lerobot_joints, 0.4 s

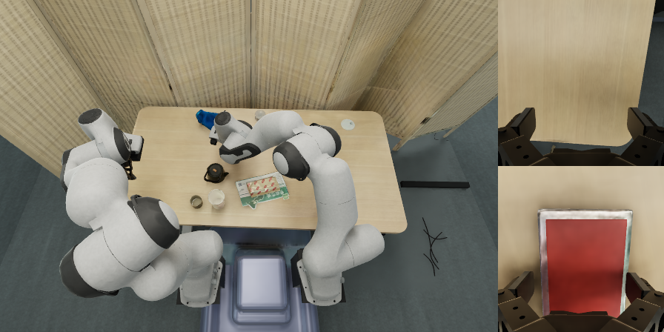R joints 19 44 17 -100 -32 144 -61, 563 122 23, 14 -5 -99, 94 -30 14, 85. L joints 11 -19 24 -144 10 126 72, 348 495 258, 0 0 -100, -100 -1 0, 85. Camera -141 31 1173, 47 1 -88, -1 -100 -1
{"right_j1.pos": 18.6, "right_j2.pos": 43.5, "right_j3.pos": 17.4, "right_j4.pos": -100.4, "right_j5.pos": -32.0, "right_j6.pos": 143.7, "right_j7.pos": -60.6, "right_grip.pos": 100, "left_j1.pos": 10.9, "left_j2.pos": -19.5, "left_j3.pos": 24.1, "left_j4.pos": -144.3, "left_j5.pos": 9.6, "left_j6.pos": 125.9, "left_j7.pos": 72.2, "left_grip.pos": 100}

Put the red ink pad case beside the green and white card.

{"right_j1.pos": 18.9, "right_j2.pos": 43.9, "right_j3.pos": 17.1, "right_j4.pos": -100.0, "right_j5.pos": -32.2, "right_j6.pos": 144.1, "right_j7.pos": -60.0, "right_grip.pos": 100, "left_j1.pos": 10.9, "left_j2.pos": -19.5, "left_j3.pos": 24.1, "left_j4.pos": -144.3, "left_j5.pos": 9.6, "left_j6.pos": 125.9, "left_j7.pos": 72.2, "left_grip.pos": 100}
